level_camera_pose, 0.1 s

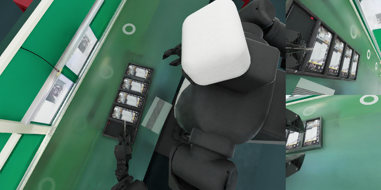R 142 808 426, -52 85 6, 77 50 -40, 48. L -103 896 30, -4 57 82, 100 -1 6, 4. Camera 959, 0 97 26, 100 0 0
R535702356448585506577550460048 L474724258496557582600499506004

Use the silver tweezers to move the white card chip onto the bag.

R535702356448585506577550460049 L487727255498551586600499503001
